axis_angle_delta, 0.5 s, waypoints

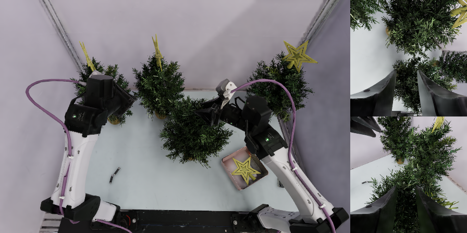R 324 -45 416, 55 83 -7, 84 -55 0, 34. L 354 209 407, 80 -9 -59, 38 -68 62, 37. Camera -82 33 980, 55 2 -84, 2 -100 -1

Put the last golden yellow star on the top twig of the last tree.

right position: -4.5 -6.6 0.6; rotation: -0.53 0.72 -0.44 10.9; gripper: 3.5
left position: -3.7 -6.4 -1.6; rotation: -0.44 0.29 -0.85 18.1; gripper: 3.7
